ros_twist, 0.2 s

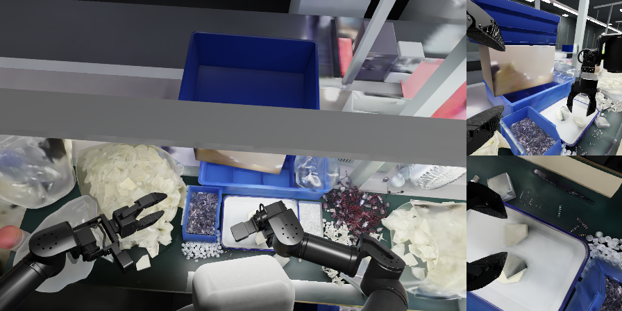R 357 -95 46, 0 0 -100, 89 46 0, 61. L 375 225 279, 58 -74 -32, -25 22 -94, 92. Camera 72 14 1265, 44 2 -90, 7 -100 1

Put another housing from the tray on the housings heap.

right_twist: {linear: {x: 0.003, y: 0.004, z: -0.053}, angular: {x: -0.01, y: 0.00, z: 0.01}}
right_gripper: {position: 0.061}
left_twist: {linear: {x: 0.000, y: 0.000, z: 0.000}, angular: {x: 0.00, y: 0.00, z: 0.00}}
left_gripper: {position: 0.092}
